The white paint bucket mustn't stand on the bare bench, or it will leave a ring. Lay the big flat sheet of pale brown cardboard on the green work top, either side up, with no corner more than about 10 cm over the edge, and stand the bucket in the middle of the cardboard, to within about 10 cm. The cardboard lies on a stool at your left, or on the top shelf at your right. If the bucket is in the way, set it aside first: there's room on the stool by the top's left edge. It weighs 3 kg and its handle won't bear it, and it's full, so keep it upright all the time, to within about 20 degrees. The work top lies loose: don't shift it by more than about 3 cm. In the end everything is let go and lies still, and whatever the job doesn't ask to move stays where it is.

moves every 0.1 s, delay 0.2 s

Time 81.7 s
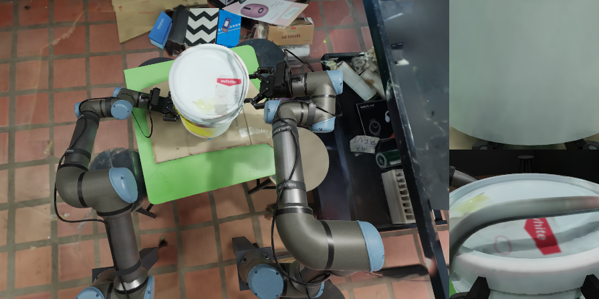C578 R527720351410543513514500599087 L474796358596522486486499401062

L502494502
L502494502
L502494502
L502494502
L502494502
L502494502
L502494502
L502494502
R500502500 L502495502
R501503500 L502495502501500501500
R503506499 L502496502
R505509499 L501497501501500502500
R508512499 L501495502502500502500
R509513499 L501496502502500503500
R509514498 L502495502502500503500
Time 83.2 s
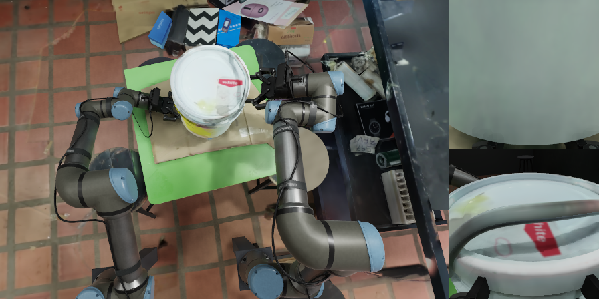C578 R529721350410543513514499599087 L473798358596524486486498401062

R509514498 L502495502502500503500
R509514498 L502495502502500503500
R509514499 L501494502502500503500
R510513498 L501495502502500504500
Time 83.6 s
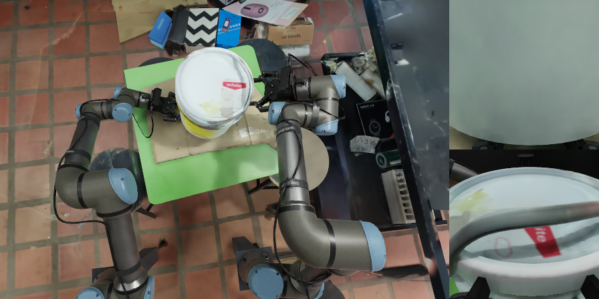C578 R533726350410543513514499599087 L473799358595529486486499401062

R511512498 L500495502502500505500
R514509498 L498496502502500506500
R516507498 L496498501502500508500
R517504498 L494497502502500509500
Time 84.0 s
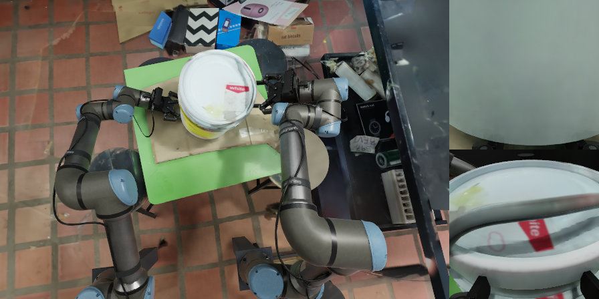C578 R536729349410542513514499599087 L473799358593534486486499401062

R516503498 L493497502502500510500
R512502499 L491497502502500510500
R508502499 L490498502502500510500
R503502500 L489498503502500510500
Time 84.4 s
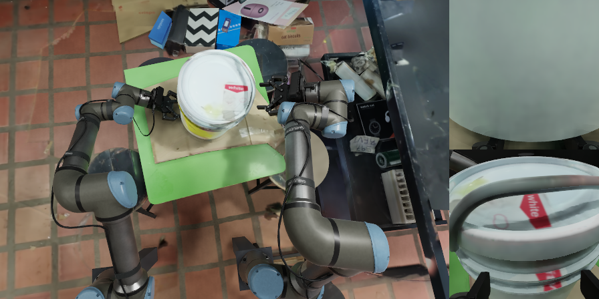C578 R542730348410542513514500599087 L471800358589545487486499401062

L489497503502500510500
L489496503502500510500
L488496503502500509500
L487497503502500508500
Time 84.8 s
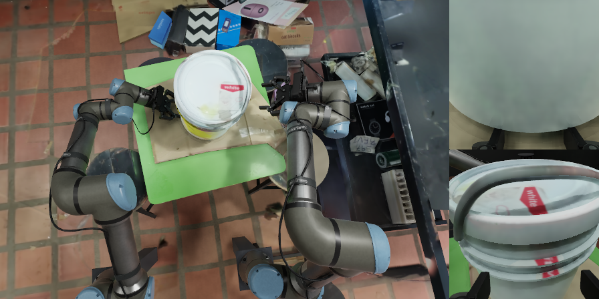C578 R544730348410542513514500599087 L466801359582556488486499401062

L486498503502500506500
L488498502501499504500
L490498501
L494498501
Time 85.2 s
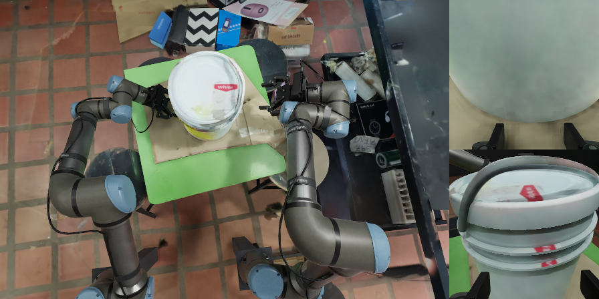C578 R544731348410542513514500599087 L462800360576564489486500401062

L496497501
L499497501
L499498501
L499498501
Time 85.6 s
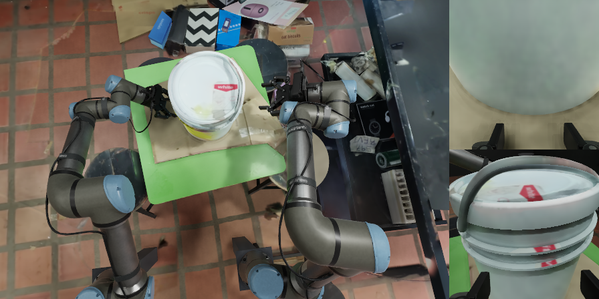C578 R544731348410542513514500599087 L461800360576564489486500401062

L499498501
L499498500
hold
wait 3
R502499500 L496498500
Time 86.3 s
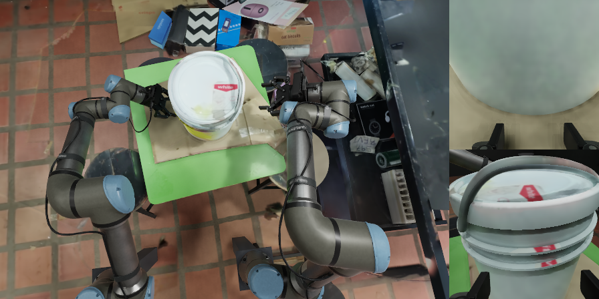C578 R544731348410542513514500599087 L460800360576564489486500401062

R503498499 L492496501
R508496499 L482489503500501500507
R512494498 L475483505500501500507
R517491498 L467473505500500500525
R518492497 L465467505501500500519
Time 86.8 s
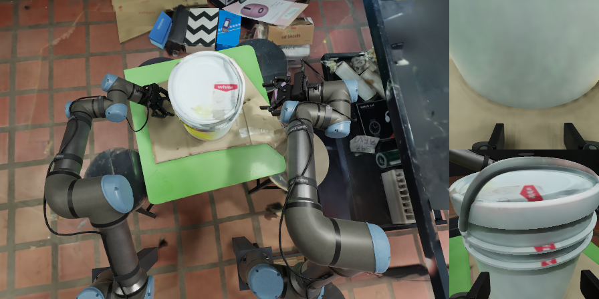C578 R545730348410542512514500599087 L456798360576564489486499401065

R518491497 L468463505501500500518
R516492498 L474464505501500500506
R511495498 L483473503
R508497499 L489481502
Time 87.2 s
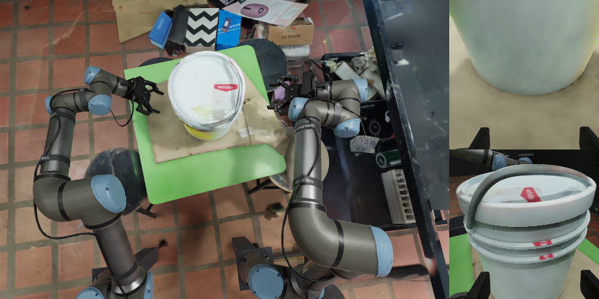C578 R552726347410542512514500599087 L443785362576564489486500401087

R504499499 L495492501
R503499500 L498496501
hold
hold
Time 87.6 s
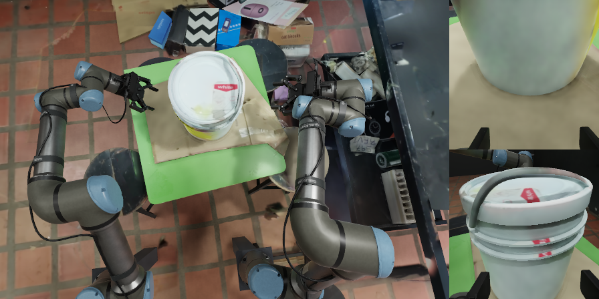C578 R553726347410542512514500599087 L440780363576564489486500401087

hold
hold
hold
hold
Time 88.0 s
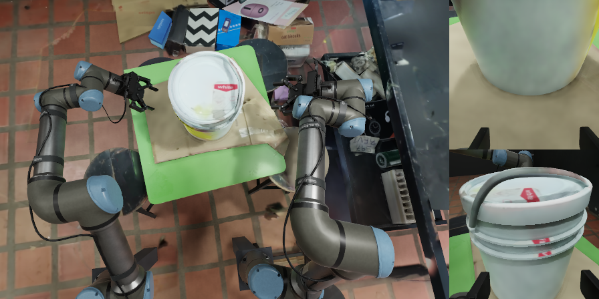C578 R553726347410542513514500599087 L440780363576564489486500401087

hold
hold
hold
hold
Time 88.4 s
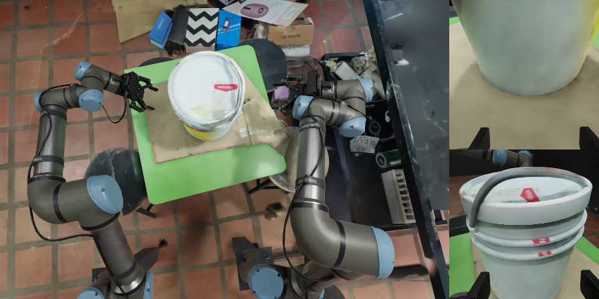C578 R554726347410542513514500599087 L440780363576564489486500401087

hold
hold
hold
hold
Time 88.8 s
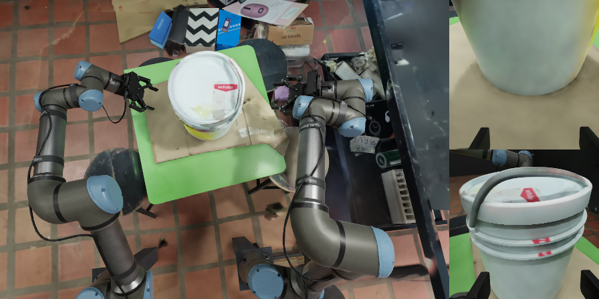C578 R554726347410542513514500599087 L440780363576564489486500401087

done
